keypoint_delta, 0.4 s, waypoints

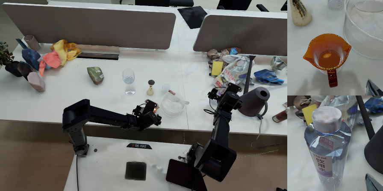R 479 710 455, 47 42 78, 86 0 -52, 87. L 61 819 390, 36 61 71, 89 1 -46, 87. Camera 897, 2 85 53, 100 -2 0

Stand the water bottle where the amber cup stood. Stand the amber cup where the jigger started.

R532526548496500502503500498 L521546543503501498495500502
